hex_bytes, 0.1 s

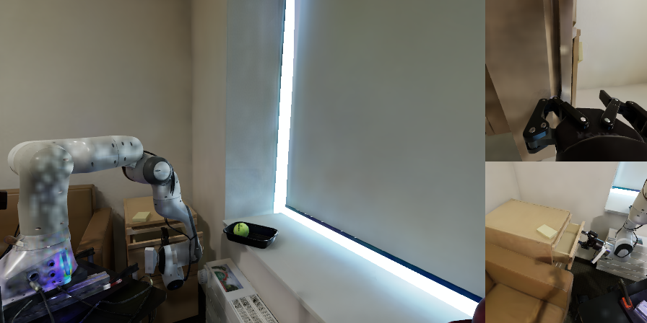R -410 561 1269, -43 -24 87, 11 -97 -21, 89. Camera 519, 0 13 99, 100 -2 0

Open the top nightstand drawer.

801812794800800800000
